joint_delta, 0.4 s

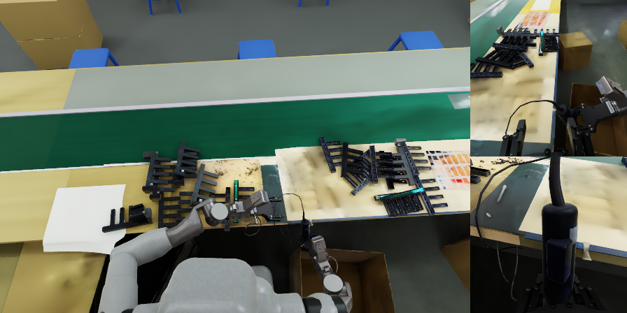R joints -43 21 13 -92 13 -13 17, 292 -359 -23, 87 16 -47, 21 -98 6, 36. L joints -42 17 72 -96 -37 24 -16, 349 -226 207, 11 -93 -35, -99 -11 -1, 56. Camera 35 -49 1203, 48 -1 -87, -6 -100 -2

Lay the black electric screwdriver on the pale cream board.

R446559545392501620520464 L516601483416485499483505
